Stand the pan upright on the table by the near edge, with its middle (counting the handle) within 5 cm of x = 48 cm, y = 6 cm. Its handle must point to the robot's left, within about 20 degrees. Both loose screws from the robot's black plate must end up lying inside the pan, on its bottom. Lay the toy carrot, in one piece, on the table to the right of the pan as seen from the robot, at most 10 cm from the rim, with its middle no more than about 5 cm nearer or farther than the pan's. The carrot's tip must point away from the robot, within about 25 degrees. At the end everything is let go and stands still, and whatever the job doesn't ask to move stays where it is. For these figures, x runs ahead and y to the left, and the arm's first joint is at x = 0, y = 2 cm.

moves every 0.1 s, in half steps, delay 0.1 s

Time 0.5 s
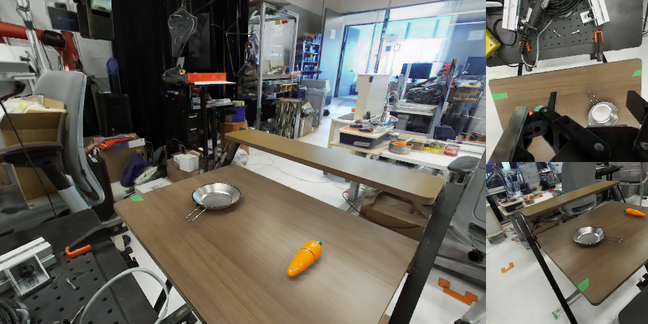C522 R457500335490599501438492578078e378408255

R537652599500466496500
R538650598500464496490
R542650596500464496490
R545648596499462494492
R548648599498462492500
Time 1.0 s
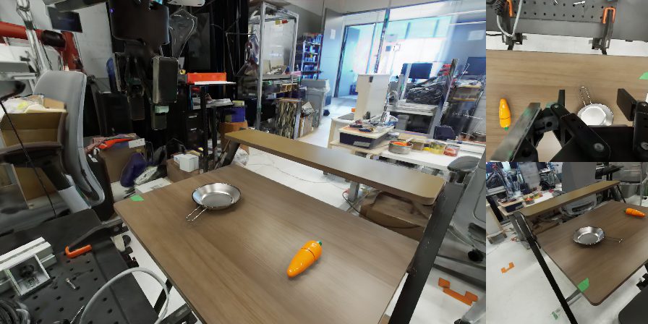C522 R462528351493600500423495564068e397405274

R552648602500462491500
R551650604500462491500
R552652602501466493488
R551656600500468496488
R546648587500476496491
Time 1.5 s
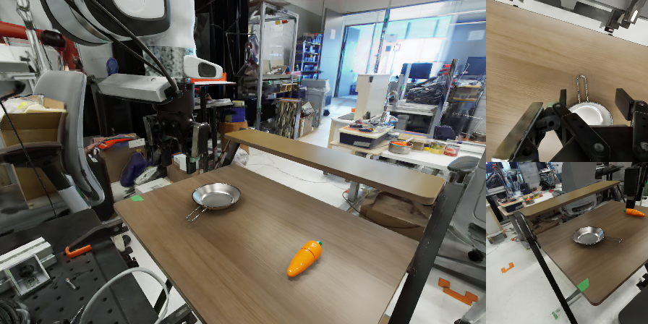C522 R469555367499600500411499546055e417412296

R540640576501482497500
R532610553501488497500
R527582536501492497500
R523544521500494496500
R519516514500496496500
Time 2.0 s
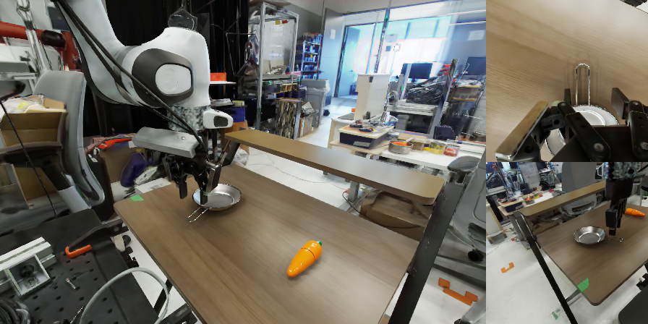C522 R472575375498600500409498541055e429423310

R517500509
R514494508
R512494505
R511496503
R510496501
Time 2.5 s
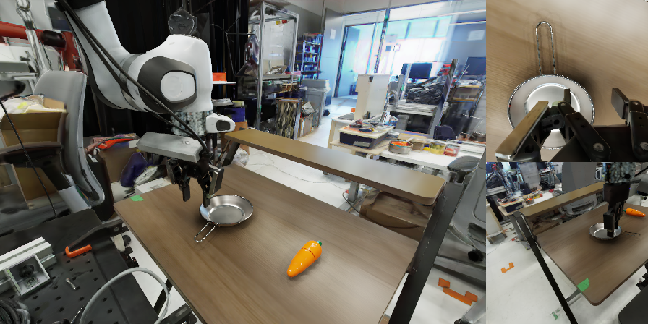C522 R473577376499600500408499540055e431425312

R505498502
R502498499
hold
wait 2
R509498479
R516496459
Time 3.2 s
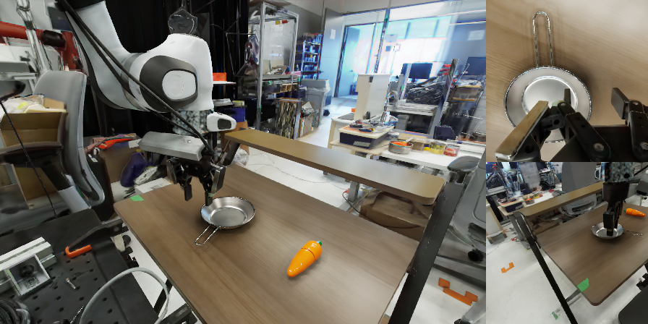C522 R474576376500600500408500540055e430425312

R530496419
R540494384501496502500
R538494383
R529490397
R510488435
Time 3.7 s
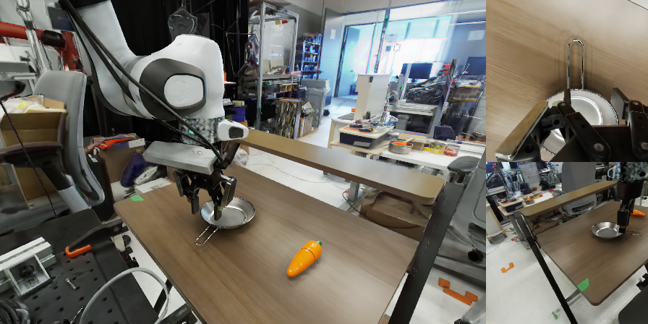C522 R482578361500600499408501539055e433424308

R495486466
R486486487
R487486493
R488488495
R488488495
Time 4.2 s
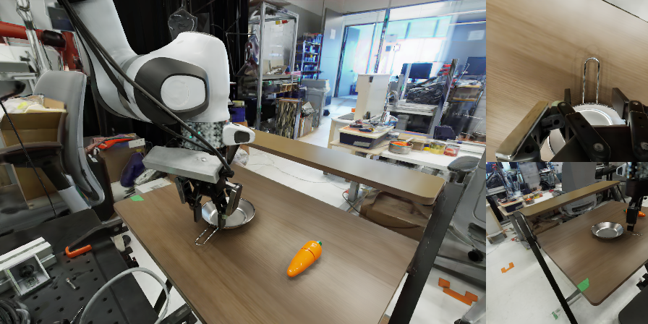C522 R483578357500600499408500539055e434423305

R488490495
R493492495
R497494495
hold
hold
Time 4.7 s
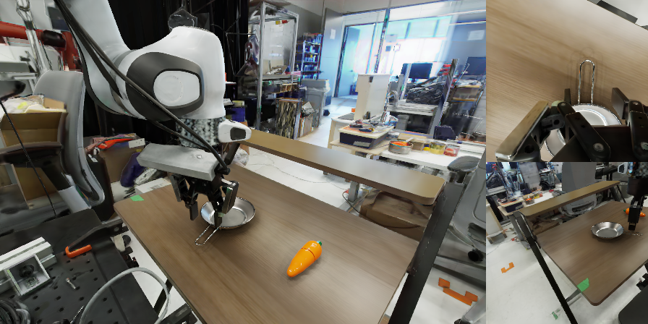C522 R481576356500600500408500538055e433422304

hold
R500504504
R500504504
R500504504
R502504503
R502504503
R502504503
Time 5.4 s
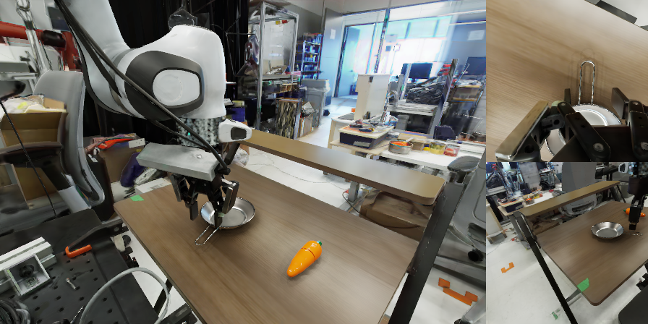C522 R482576356500600500408500538055e433421303

R502504503
R502504503
R502504503
R502504503
R502504503
R502504503
R502502503
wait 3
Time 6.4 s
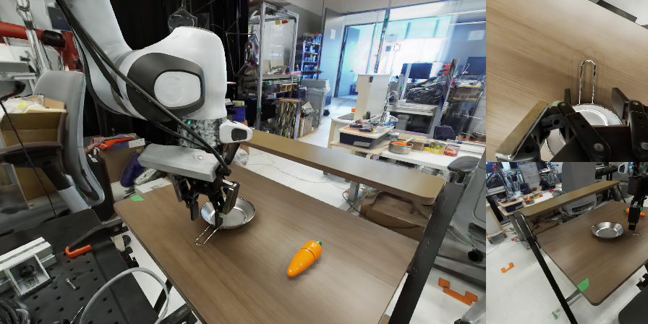C522 R482576357500600500408500538055e433422304

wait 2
R499510498
R498518497
R500536496
R503552496
R504554495
R507550496
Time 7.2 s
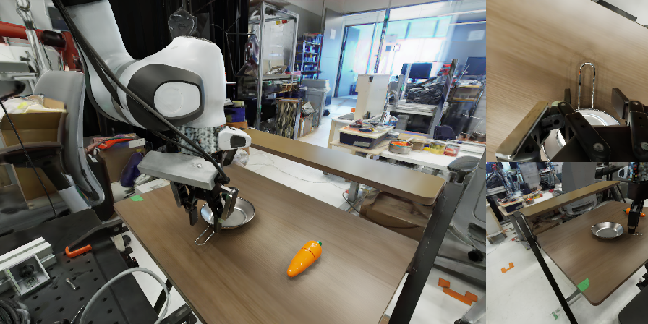C522 R481582357499600500408499538055e435424306

R508534498
R509518500
R509504500498500497493
R508498498498500497493
R507494496498500497487
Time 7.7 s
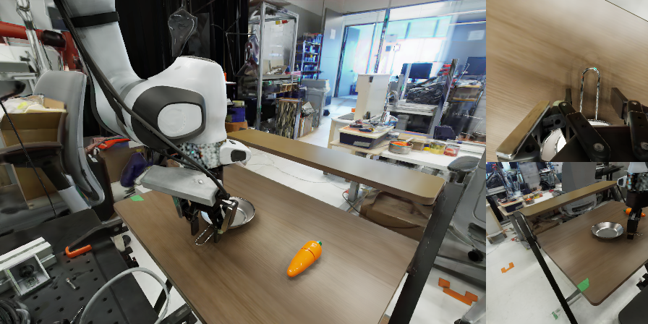C522 R481586357499600500408499538048e438428308

R504494495499500498493
R502494495499500498460
R502494495499500498460
R502494495499500498463
R502494495499500498472
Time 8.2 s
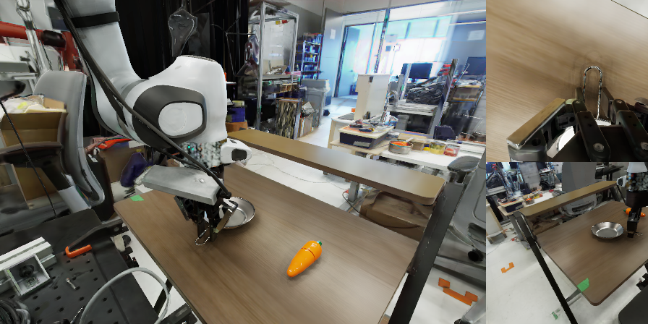C522 R482586357499600500408500538025e438428308

R500494496499500498478
R500494496499500498478
R500494496500500500478
R500494496
R498494497
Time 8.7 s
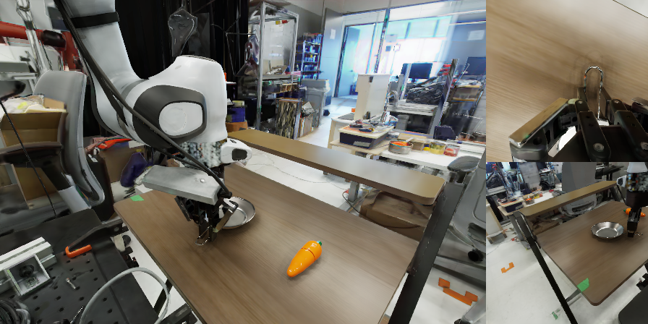C522 R482586357500600500407500538022e438428309

R498494497
R498494497
R497494495
R497496495
R497498495
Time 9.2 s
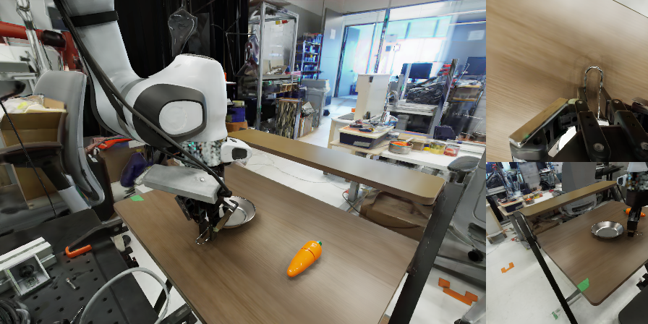C522 R482585356500600500408500538022e437427308

hold
hold
R497500504
R497500504
hold
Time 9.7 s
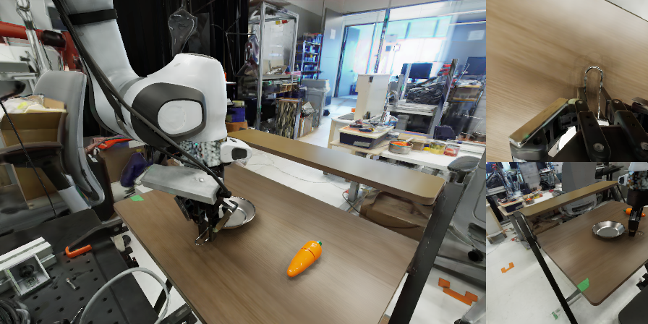C522 R482585356500600500408500538022e437427307

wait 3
R500484500
R498468501500502500490
R490452508500528500490
R484442511500554500490
R473450517500576500490
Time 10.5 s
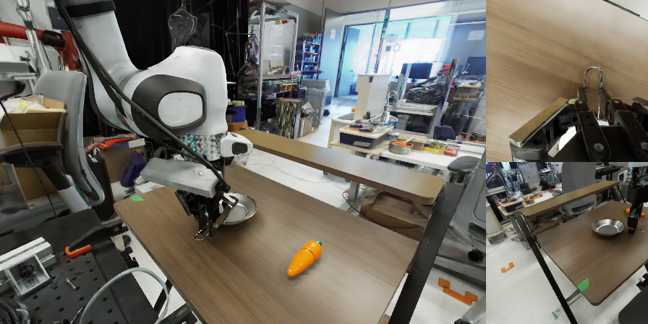C522 R482582357500600500410500544022e436425307

R466460521500586500490
R464474522498592501490
R463484520498596501490
R468492520498596501490
R470496519500598500490
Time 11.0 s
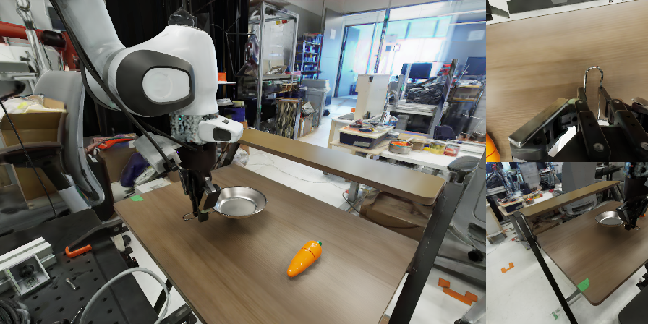C522 R477575361500600500451500587022e427421308

R471498521500598500490
R471498521499598498490
R472500520499598498490
R471502523500598500490
R473506522500598500490
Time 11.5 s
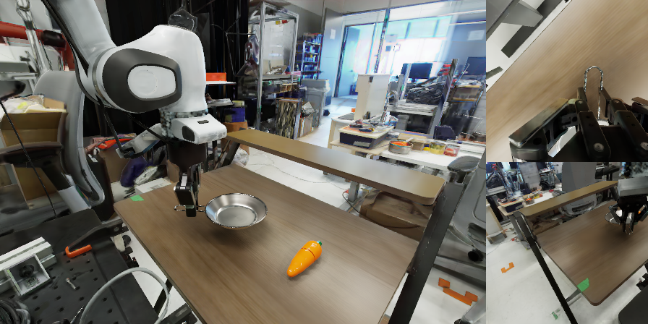C522 R472575365500600500504500600022e422421312

R475508521500596500490
R475518521497596499490
R474528524497596499490
R478548522497576499490
R486562519499554498490
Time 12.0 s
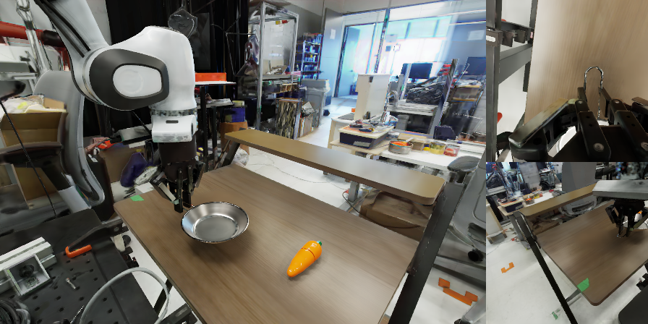C522 R466575368499600500559501580022e417421315

R500564516498532497490
R513560516500518496490
R519544517502510495490
R517532518502506495490
R517522518502504495490
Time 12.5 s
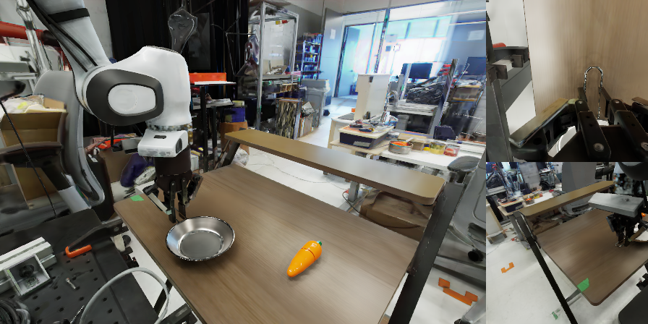C522 R463582368498600499572503569022e416425321

R514516517503504496490
R513514516503504496490
R513514516503504496490
R511514512
R508512510
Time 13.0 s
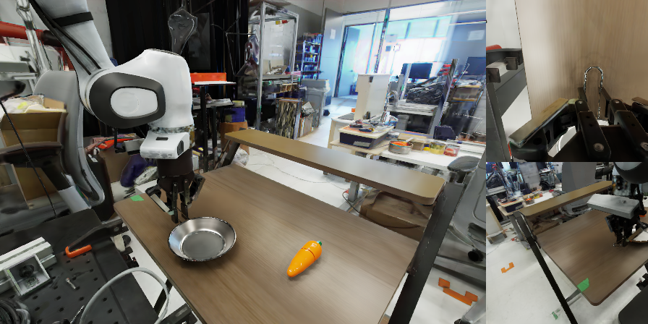C522 R464584370499600500574501568022e416427322

R503510505
R501504502
hold
R501496497
R501494497
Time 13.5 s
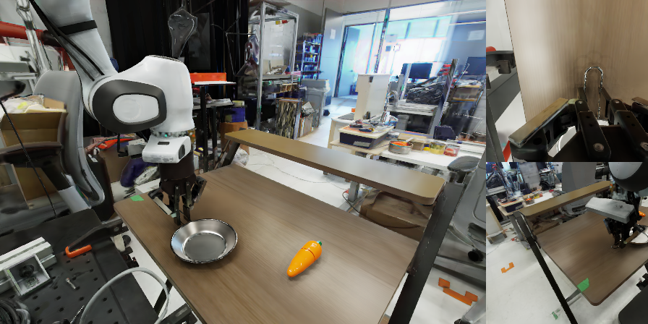C522 R465586371500600500574500567022e416428324

R501494497
R501494497
R501494497
R501494497
R499494498
R497494499
R496494500
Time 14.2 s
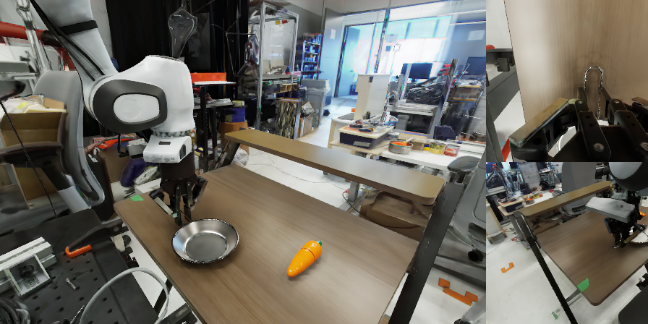C522 R465585371500600500573500568022e416428324

R495496498
R496496497
R497498495
R497500495
R497500495
R497500495
R497500495
R496498497
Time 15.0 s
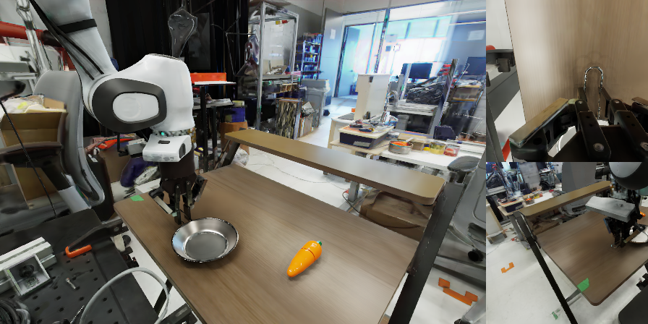C522 R465585371500600500573500568022e416428324

hold
hold
hold
hold
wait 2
R500502500500500500523
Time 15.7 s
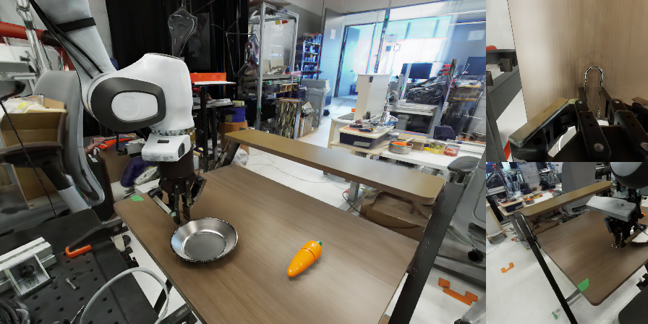C522 R465585370500600500574500568022e416427323

R501500502500500500523
R501482502500500500523
R500464500500500500515
R491430480501498502506
R478402457
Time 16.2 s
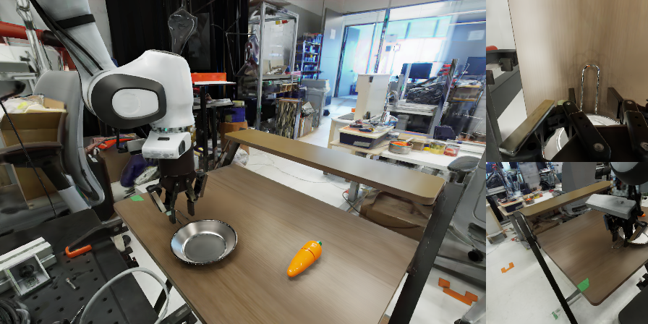C522 R465581371499600500574500568046e415424319

R455404411509490509492
R431414372516486516492
R416442341522482522484
R412462327528480526491
R413480328531478526484
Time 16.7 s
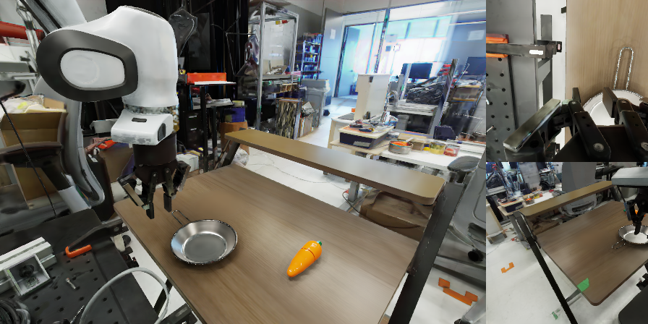C522 R454570350487599508568503573028e412413302

R415492332530478525491
R419508355522482520493
R425520377517486514500
R444528419510492506500
R461534451505494502500
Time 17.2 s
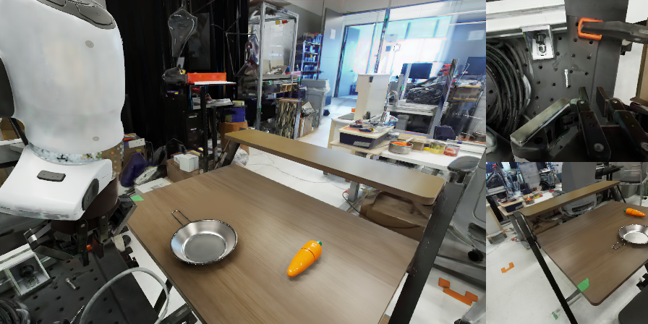C522 R437572323472594519560501580019e411408288

R484524479
R502520492
R513516495
R518514495
R519512494495502496500
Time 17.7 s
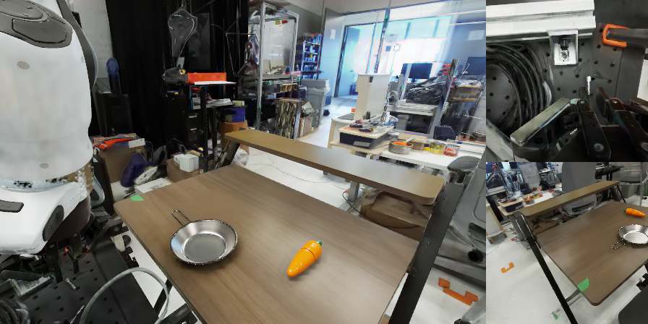C522 R433573321470593521558500582019e412408289

R519512494495502496500
R519512494495502496500
R519510496
R512508498
R506504499
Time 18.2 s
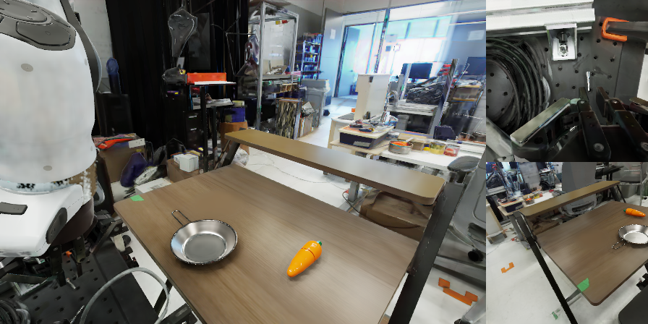C522 R435575320472594520559500581019e413408290

hold
hold
hold
hold
hold
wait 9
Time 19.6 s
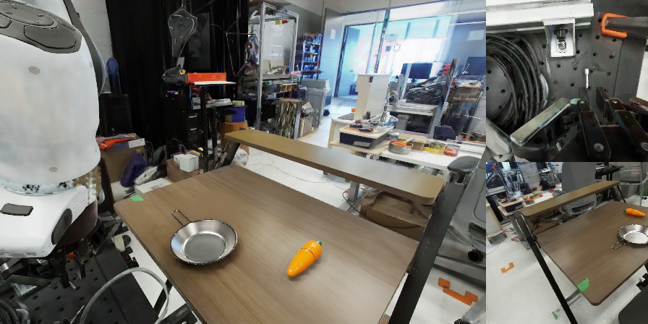C522 R436575320472594519558500581019e413409291

hold
hold
hold
hold
hold
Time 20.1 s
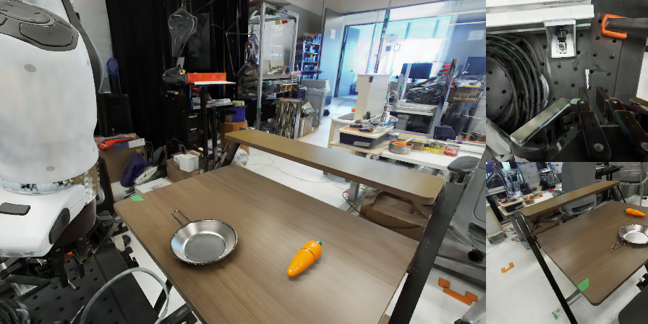C522 R435575320472594520558500581019e413409291

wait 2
R494506506
R488510511
R481518515
R478522514
R483524510
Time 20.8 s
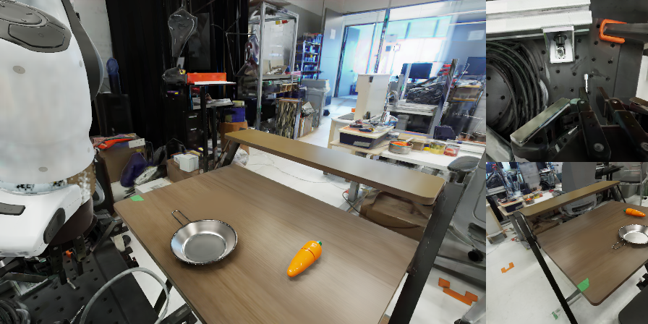C522 R434575322473594522560499580019e413409291

R488528507496494500500
R491530505496496500500
R495530507
R499532507
R501532506496496500500
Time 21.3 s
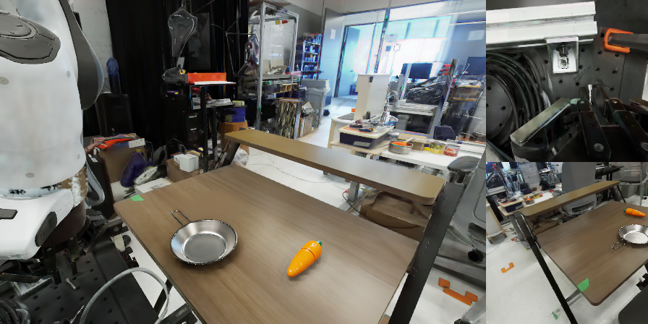C522 R430577323472593522559499581019e413410294

R503532505496496500500
R503530505496496500500
R505528504
R505526504
R504524503
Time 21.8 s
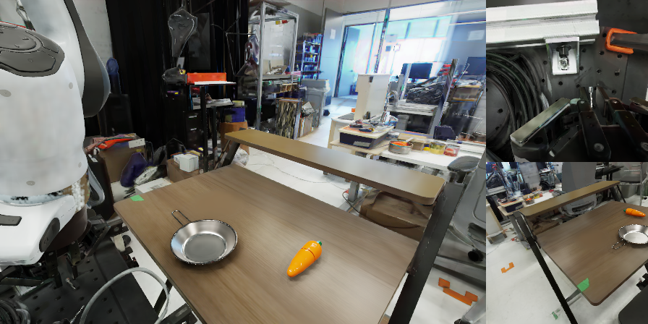C522 R430579323472593522559499581019e415411297

R504522503
R504520503
R505518504
R505516504
R504516503
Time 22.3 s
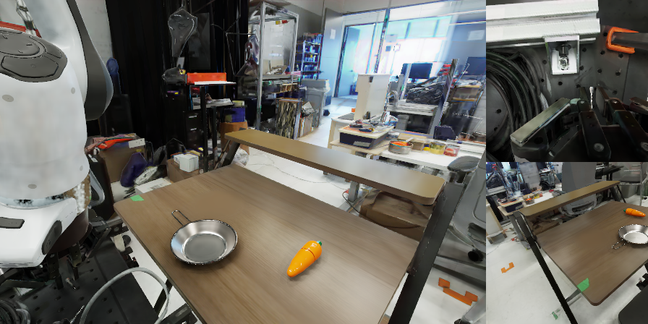C522 R430580324472594521558499581019e415412299

R503512501
R502508499
hold
hold
hold
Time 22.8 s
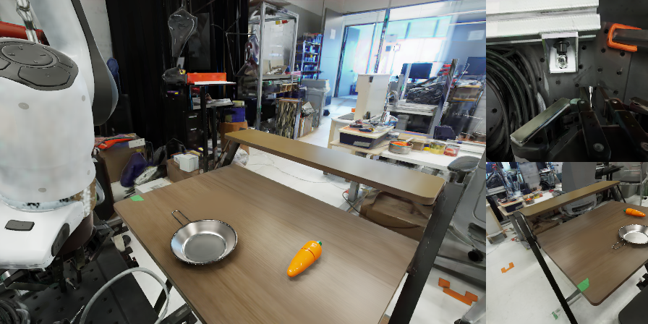C522 R430582324471594519557501582018e417413301

R500496500
R500494500
R500494500
R500494500
R500494500
R500494500
R500494500
R500494500
R500494500
R500494500
R500494500
R500494500
R500494500
R500494500
R500494500
R500494500
R500494500
R500494500
R500494500500502500481
R500494500500502500481
R500494500500502500485
R500494500500502500495
R500494500
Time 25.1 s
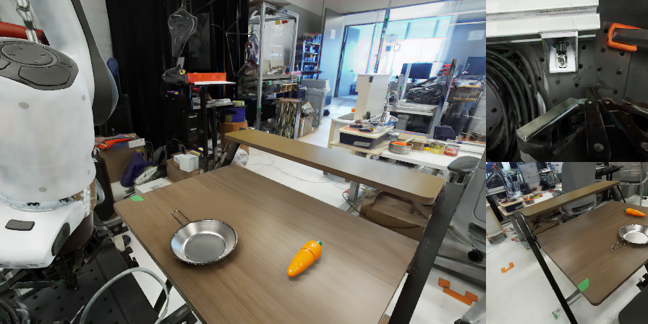C522 R431582324472594519557500582004e417413301

R500494500
R498494501
R498494501
R500494500
R499494498
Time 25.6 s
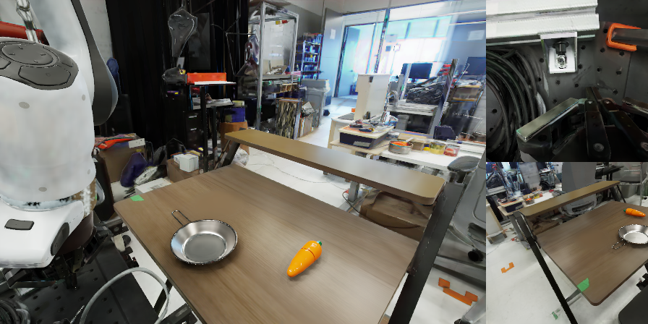C522 R431582324472594519558501581004e416413301

R499494498
R498482497
R498472497
R498446497493498504496
R498424497487496510496
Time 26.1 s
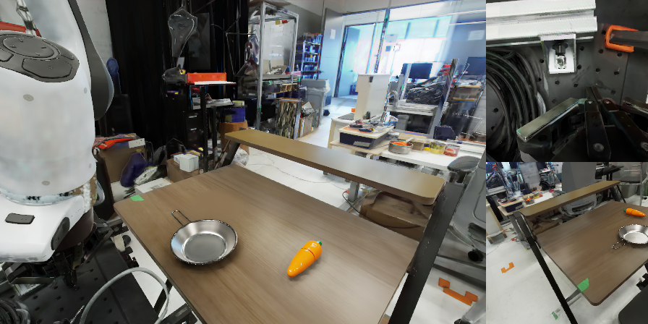C522 R431579324471594518557502582004e414411296

R495418498487498510496
R487420501491500512496e445462384
R483440498496502509496
R484464495499502507496
R484484493501502506496
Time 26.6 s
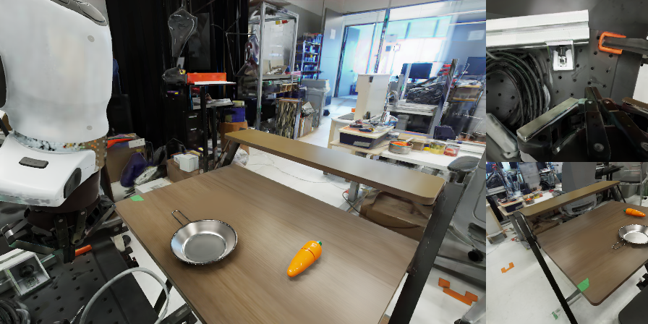C522 R432568324469594511556509582004e408406284

R485496494499500507496
R488500495499500507496
R491500496499500507496
R495500498
hold
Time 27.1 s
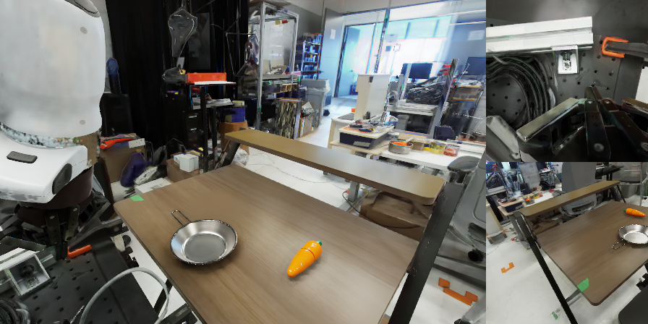C522 R430567323467594511556510582004e406405280

hold
R504500503
R504500503
R504500503
R504502503
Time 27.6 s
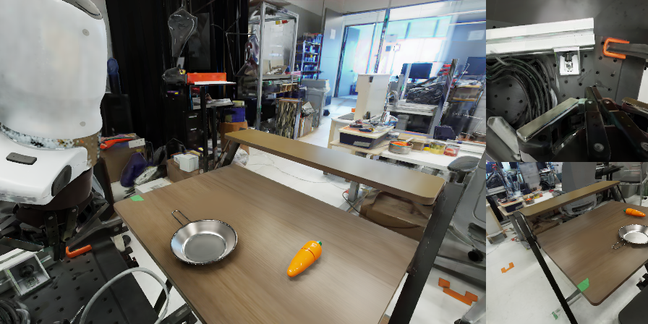C522 R430567323466593511556511582004e406405280

hold
hold
hold
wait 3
R516504507
R531504519
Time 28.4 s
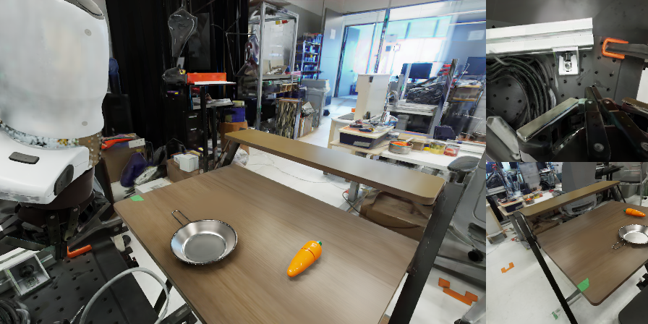C522 R431567324466593511556511582004e407406282

R565506542502486499496
R592510559502472499496
R614516569503448498496
R626522574503428498496
R630526574503416498496
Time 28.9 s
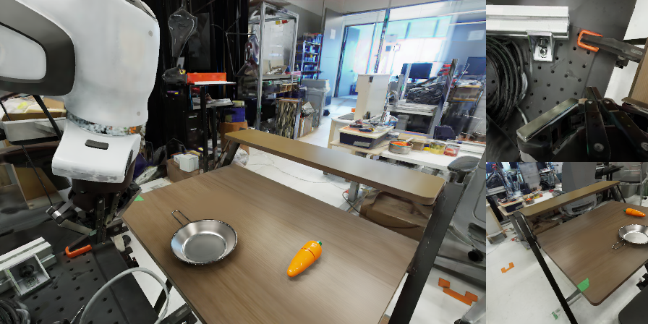C522 R445566334466594507537506593004e413409290

R631530576504410500496
R630536577505406502496
R628540577506406503496
R621560577505414504496
R614578576505422504496
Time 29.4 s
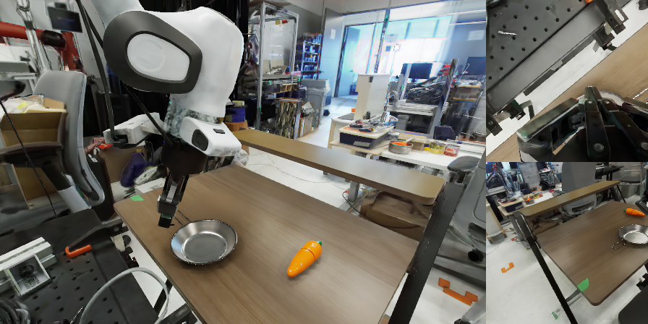C522 R468570347468594492480502598004e425419306

R580592561503446505496
R549598543500466504496
R522582527500482504496
R509562520501492502496
R505532518
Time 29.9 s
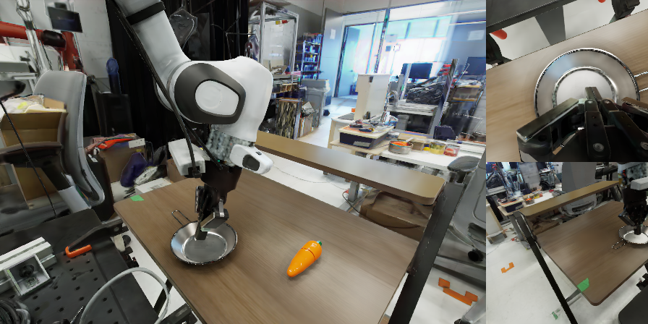C522 R478584352469594484458502591004e434432317

R505512520
R504502519506498499496
R501498518506500499496
R498500517
R497500515
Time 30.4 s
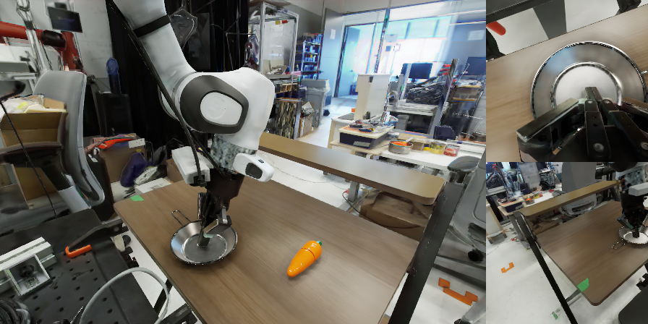C522 R479587353469593483457502590004e436435319

R498500513
R498500508
R500498504
hold
hold
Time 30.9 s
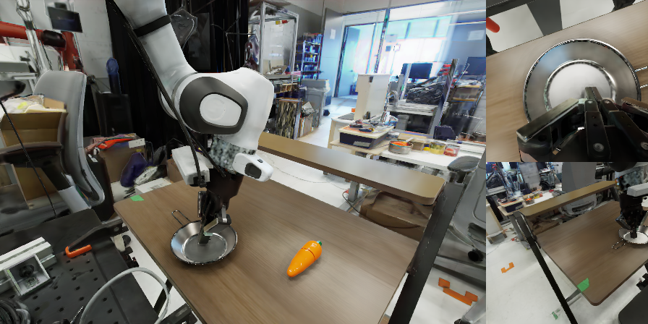C522 R479587355469594485457500590004e437435318

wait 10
R496500497
R496500497
R496500497
R496500497
R496500497500500500515
R497498499500498500515
R499482498500498500514
R500466500
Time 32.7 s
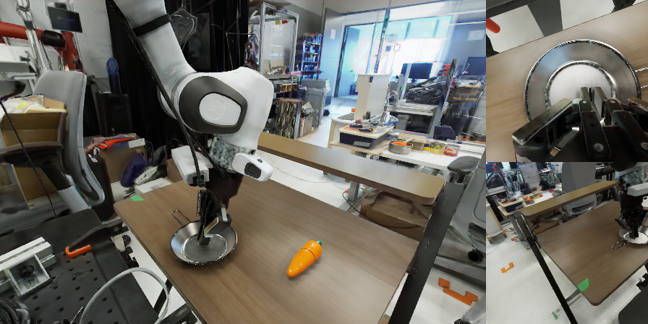C522 R479587355469594485457500590017e436434318

R490430490500496500500
R477400479498492501500
R448394449498468501500
R425398423498446501500
R403428403499424503500
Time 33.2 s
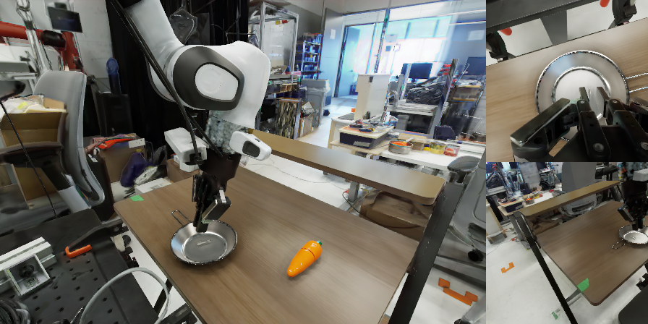C522 R476573351472594481447501585019e430425311

R390454394500412504500
R392476393502408503500
R398488395504406503500
R401498397505404502500
R402502399505404502500
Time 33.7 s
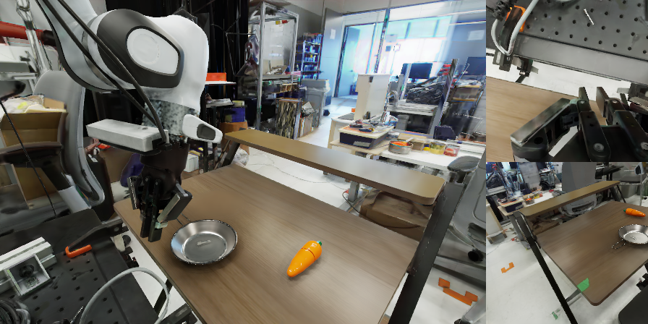C522 R457569331486593466410502543019e419414300

R411512406506422503500
R419522412506440503500
R448528435506464503500
R471530457505480502500
R495520482505490502500
